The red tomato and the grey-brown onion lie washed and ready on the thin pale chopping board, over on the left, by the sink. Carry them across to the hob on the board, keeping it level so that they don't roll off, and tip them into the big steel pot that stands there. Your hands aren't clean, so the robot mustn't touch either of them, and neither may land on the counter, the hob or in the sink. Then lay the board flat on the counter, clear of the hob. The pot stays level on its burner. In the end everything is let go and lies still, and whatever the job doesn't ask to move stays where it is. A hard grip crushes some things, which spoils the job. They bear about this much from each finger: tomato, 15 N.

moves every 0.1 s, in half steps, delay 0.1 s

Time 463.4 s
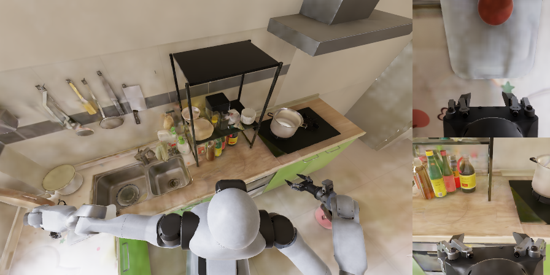C552 R620735363468557576591498540090e620707222 L264788292471595491538502407060e371686288

hold
hold
L500502500
L502506500
L506516503
L510526502
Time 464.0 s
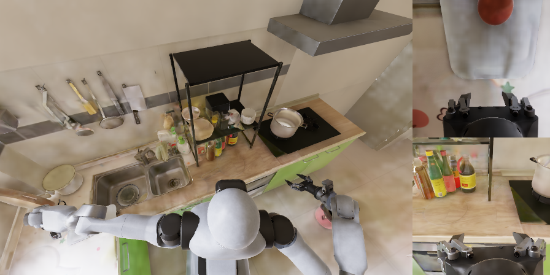C552 R620735363468557576591498540090e620707222 L264788292471595490538503408060e371686288

L512526502498502500500
L514522503
L519514510e498482455
L523508510e498494422
L531506532511500498500
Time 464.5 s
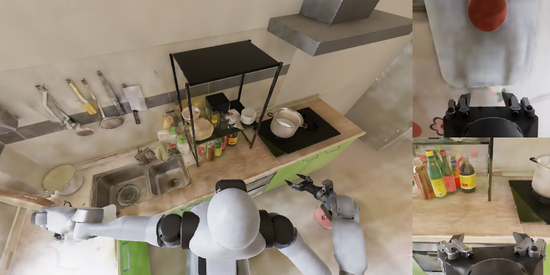C552 R620735363468557576591498540090e620707222 L266793290470594487537499407060e371685283

L537506533509502498500e506526410
L544504535509500494500e510536414
L555510543510500492500e511536427
L568512553512504490500
L500500500500500500500
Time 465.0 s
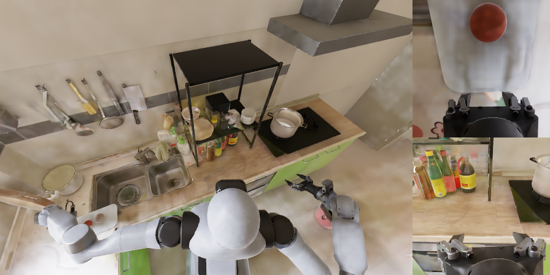C552 R620735363468557576591498540090e620707222 L272792292470595488539500408060e372688267

L500500500
L494506497
L495504495
L495502495e497496514
Le498498510
